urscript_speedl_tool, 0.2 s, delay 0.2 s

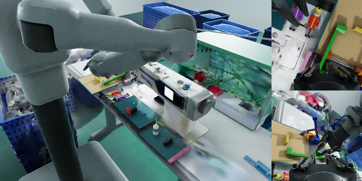R -122 521 978, 2 49 87, 69 -64 35, 25. L -96 615 1094, 8 99 7, -88 4 48, 20. Camera 711, 0 58 82, 100 0 0

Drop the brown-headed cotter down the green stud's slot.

speedl(in_tool([0.009, 0.013, 0.017, 0.02, 0.03, -0.14]), a=5) # right
rq_move(186) # right
speedl(in_tool([0.013, 0.002, 0.006, 0.03, -0.04, 0.40]), a=5) # left
rq_move(195) # left
